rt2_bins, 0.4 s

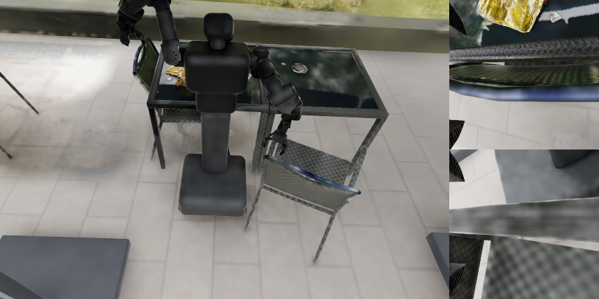R -222 -346 -79, -22 27 -94, -34 -92 -19, 90. L 404 541 221, 32 -14 -94, -2 99 -15, 94. Camera -1376 -23 1299, 64 -2 -76, 1 -100 4

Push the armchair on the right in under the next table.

0 91 108 195 140 143 168 1 128 128 128 128 128 128 0
